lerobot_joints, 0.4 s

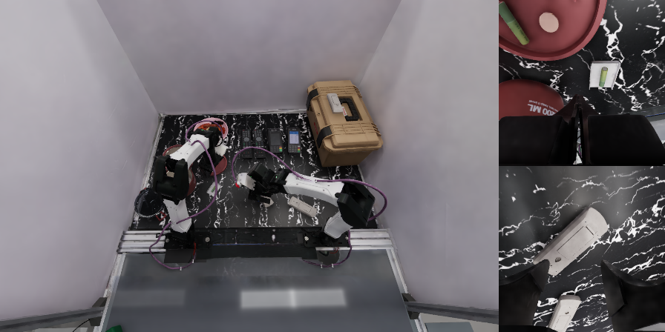R joints 58 90 60 -35 4 -25, 203 -33 69, 28 31 -91, 96 -17 24, 68. L joints -17 108 83 -68 -1 15, 291 228 71, -4 2 -100, -52 -85 0, 0. Camera -179 32 952, 50 0 -86, -1 -100 0
{"right_j1.pos": 57.9, "right_j2.pos": 90.0, "right_j3.pos": 60.2, "right_j4.pos": -35.1, "right_j5.pos": 3.6, "right_j6.pos": -24.7, "right_grip.pos": 74, "left_j1.pos": -17.1, "left_j2.pos": 108.0, "left_j3.pos": 82.8, "left_j4.pos": -67.8, "left_j5.pos": -0.9, "left_j6.pos": 15.0, "left_grip.pos": 0}

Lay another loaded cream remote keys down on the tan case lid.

{"right_j1.pos": 60.1, "right_j2.pos": 81.7, "right_j3.pos": 48.7, "right_j4.pos": -18.7, "right_j5.pos": 13.4, "right_j6.pos": -5.4, "right_grip.pos": 74, "left_j1.pos": -17.1, "left_j2.pos": 108.0, "left_j3.pos": 82.8, "left_j4.pos": -67.8, "left_j5.pos": -0.9, "left_j6.pos": 15.0, "left_grip.pos": 0}
